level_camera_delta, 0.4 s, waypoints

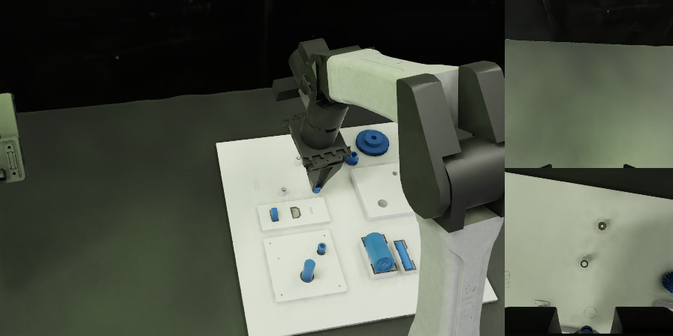R 121 673 507, -6 98 17, 95 1 31, 11. L -323 499 383, -15 72 68, 98 0 21, 73. Camera 714, 1 78 63, 100 -2 0

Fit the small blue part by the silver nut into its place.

R464476493483489493490 L500500500
